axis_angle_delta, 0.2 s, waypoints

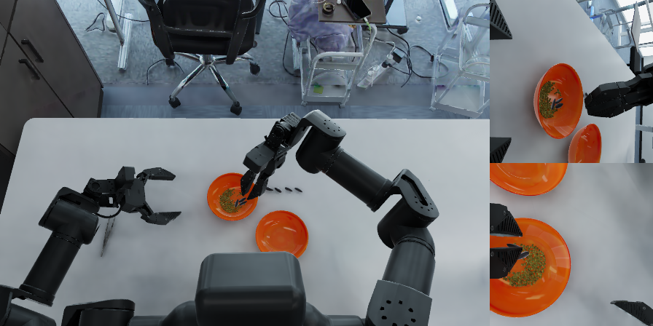R 400 -20 83, -37 33 -87, 67 74 0, 14. L 401 175 63, 17 -85 -50, -98 -19 0, 108. Camera 11 3 1150, 41 -1 -91, -2 -100 0

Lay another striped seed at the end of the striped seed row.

right position: -0.3 2.9 -0.4; rotation: 0.00 -0.01 1.00 10.6; gripper: 1.3
left position: 0.0 0.0 0.0; rotation: -0.10 -0.76 -0.64 0.1
